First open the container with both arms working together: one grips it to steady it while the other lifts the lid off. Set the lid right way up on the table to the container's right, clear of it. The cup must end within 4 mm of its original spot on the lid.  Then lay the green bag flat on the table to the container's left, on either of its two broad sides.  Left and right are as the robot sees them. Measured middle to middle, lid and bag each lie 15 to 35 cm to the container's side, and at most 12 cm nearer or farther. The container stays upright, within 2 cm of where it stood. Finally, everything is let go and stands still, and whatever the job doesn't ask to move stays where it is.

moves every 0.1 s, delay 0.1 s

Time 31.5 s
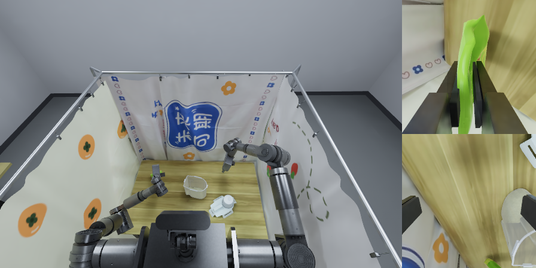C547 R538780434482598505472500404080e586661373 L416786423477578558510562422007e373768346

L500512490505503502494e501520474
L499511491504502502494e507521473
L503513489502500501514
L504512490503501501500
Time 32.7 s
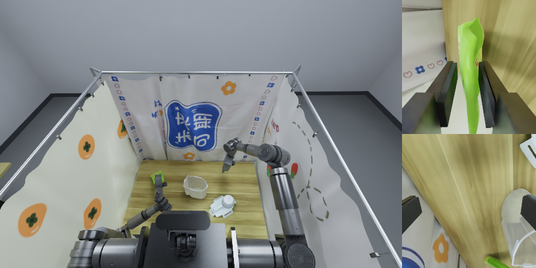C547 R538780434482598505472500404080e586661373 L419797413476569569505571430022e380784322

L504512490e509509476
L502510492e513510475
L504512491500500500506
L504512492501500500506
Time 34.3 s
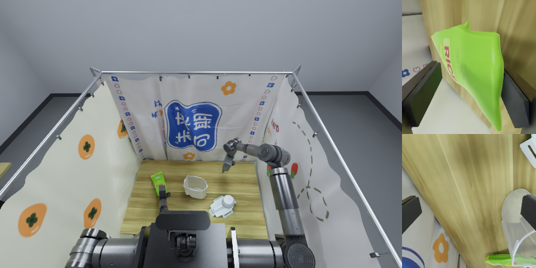C547 R538780434482598505472500404080e586661373 L423814404475564573503576435047e387790297

L501516494500500500500
L501512496
L501512496501500501513
L501513497503500502513
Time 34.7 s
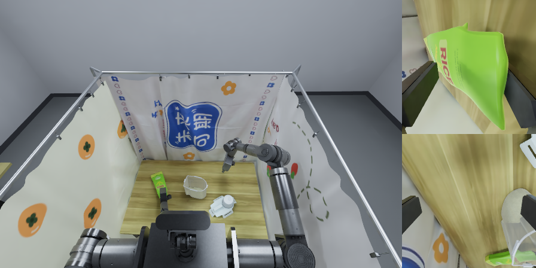C547 R538780434482598505472500404080e586661373 L424820403475563573504577436058e388790293

L501511496e504501488
L507492480e511501478
L513476464
L510464476
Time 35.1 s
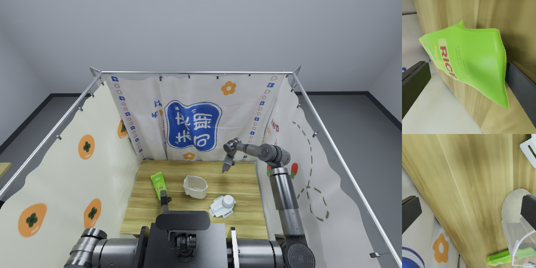C547 R538780434482598505472500404080e586661373 L426817395473561575502578437061e390790288

L504455493
L503451501
L502450502e525498510
L502471501e517498504
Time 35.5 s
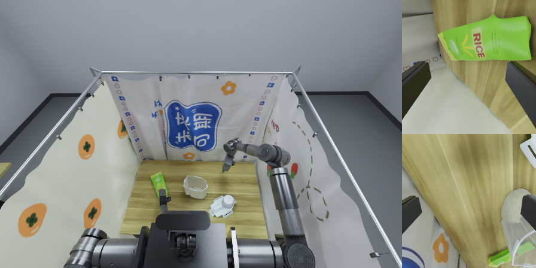C547 R538780434482598505472500404080e586661373 L426800393473562574501577436061e396790287

L502493500
hold
hold
hold
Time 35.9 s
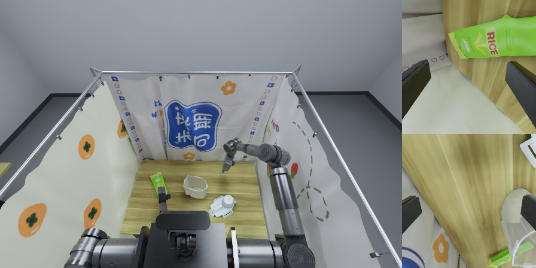C547 R538780434482598505472500404080e586661373 L427795393474561575502578437061e400790288

hold
hold
hold
hold
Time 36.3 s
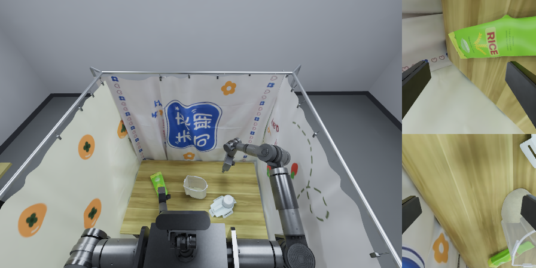C547 R538780434482598505472500404080e586661373 L427795393474561575502578437061e400790288

hold
hold
hold
hold
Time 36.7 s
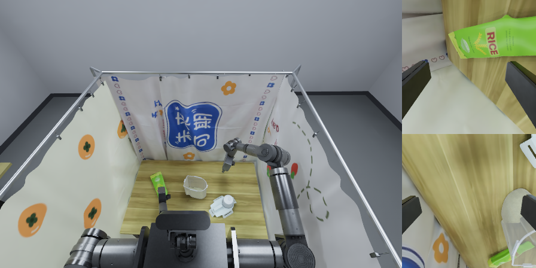C547 R538780434482598505472500404080e586661373 L427795393474561575502578437061e400790288

hold
hold
hold
hold
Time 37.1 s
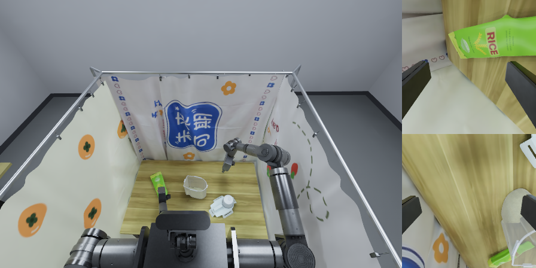C547 R538780434482598505472500404080e586661373 L427795393474561575502578437061e400790288

done
